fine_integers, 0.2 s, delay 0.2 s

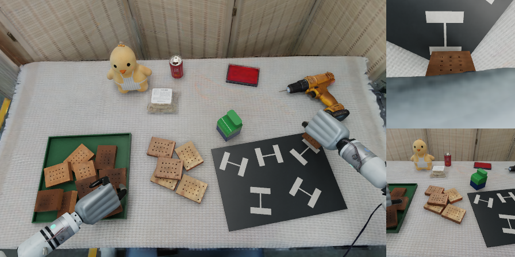R 521 -423 122, 17 -18 -97, 78 63 2, 65, tips -21 85 135, -30 139 150, -37 81 95, -41 87 70, -53 92 57. L 361 255 86, 45 18 -87, 37 -93 1, 82, tips 0 76 138, 12 148 148, 23 82 97, 37 84 82, 59 86 88. Camera 197 -27 902, 41 1 -91, -3 -100 -2
52100,-42251,12171,12540,26204,-1355,6508,-2123,8521,13498,-2974,13911,14968,-3665,8098,9464,-4122,8686,7034,-5337,9152,5743,36082,25536,8557,-29033,-5635,-7517,8162,-5,7641,13828,1227,14798,14829,2271,8183,9694,3705,8386,8203,5925,8551,8757

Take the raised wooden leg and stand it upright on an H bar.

51937,-43120,11312,12654,26158,-1534,2032,-2127,8501,13514,-2972,13919,14968,-3665,8098,9464,-4122,8686,7033,-5337,9152,5743,35698,26191,8263,-28832,-5170,-8152,8769,-10,7711,13786,1241,14712,14837,2271,8183,9694,3705,8386,8203,5925,8551,8757
